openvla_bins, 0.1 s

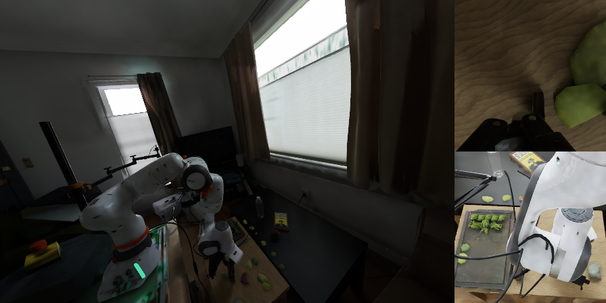R 32 708 731, 18 96 23, -6 -22 97, 47. Camera 885, -18 -96 -22

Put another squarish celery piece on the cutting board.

128 128 128 128 128 128 16
